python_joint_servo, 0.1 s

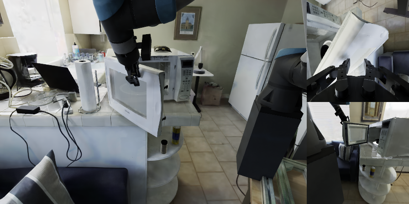R joints -156 -61 93 -110 -124 188, 542 242 855, 7 -58 -81, -32 76 -57, 36. Camera 251 767 1028, 35 -84 -42, -92 -39 3
arm.servo_j([-2.717, -1.058, 1.622, -1.918, -2.158, 3.289])
arm.gripper.move(0.036)

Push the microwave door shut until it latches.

arm.servo_j([-2.774, -1.243, 1.936, -2.097, -2.179, 3.245])
